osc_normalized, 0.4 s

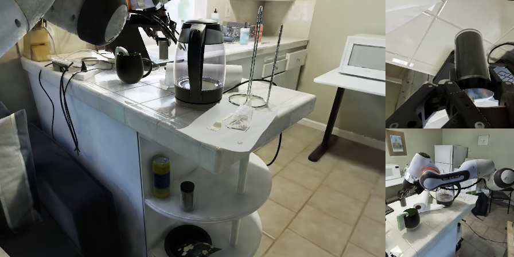R 850 338 144, 53 19 -82, -34 94 0, 42. Camera 28 -373 281, 75 50 -43, 57 -82 3

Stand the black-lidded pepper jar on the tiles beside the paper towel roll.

[0.019, -0.044, -0.205, 0.008, 0.001, 0.035, 0.94]
